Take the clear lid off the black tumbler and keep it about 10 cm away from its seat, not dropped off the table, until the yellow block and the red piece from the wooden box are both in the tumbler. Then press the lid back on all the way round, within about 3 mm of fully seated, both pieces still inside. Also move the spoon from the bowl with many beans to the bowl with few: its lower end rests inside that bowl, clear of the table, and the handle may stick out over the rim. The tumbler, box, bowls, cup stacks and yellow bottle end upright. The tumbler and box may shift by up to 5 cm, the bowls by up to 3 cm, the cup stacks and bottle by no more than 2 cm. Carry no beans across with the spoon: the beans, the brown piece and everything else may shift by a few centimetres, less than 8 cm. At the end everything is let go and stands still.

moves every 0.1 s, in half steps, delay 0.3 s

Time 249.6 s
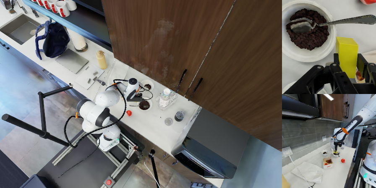C563 R490863423504600505401503511030e426736340

R615446387506566498490
R617444391506566498490
R621442395506566498490
R625442398506566498490
R627444398504566500490
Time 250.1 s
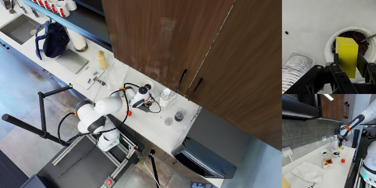C563 R513856401509599508413503549030e422737334

R627450402504562502490
R627458404504560502490
R606468425502550504490
R585476442500542504490
R558484467500530506490
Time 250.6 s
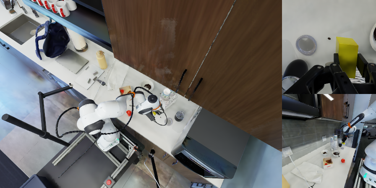C563 R536846381515598510439502579030e423736335

R539488480500520506490
R525492489498512506490
R514492495498510504490
R508494498498508504490
R506494498498506504490
